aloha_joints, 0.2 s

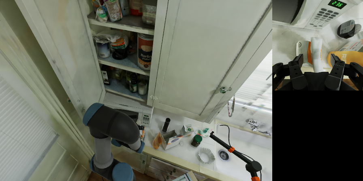R joints -227 -76 154 -193 -106 -21, 232 305 182, 49 7 -87, 77 -51 39, 60. Camera -5 -200 1322, 25 60 -76, 93 -37 1
[-3.960, -1.329, 2.681, -3.361, -1.857, -0.360, 0.70]

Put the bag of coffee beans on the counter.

[-4.001, -1.164, 2.666, -3.522, -1.838, -0.398, 0.65]
